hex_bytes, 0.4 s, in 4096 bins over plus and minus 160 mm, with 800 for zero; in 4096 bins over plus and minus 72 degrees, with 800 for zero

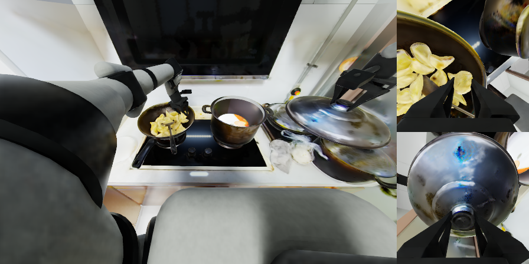R 470 195 318, 0 100 0, -34 0 94, 42. L -82 383 525, 33 94 -7, 78 -32 -54, 32. Base. Camera 559, 0 71 70, 100 0 0

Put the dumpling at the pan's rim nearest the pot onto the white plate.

800800800800800800FFF8047F87C1804802800A9D800800800
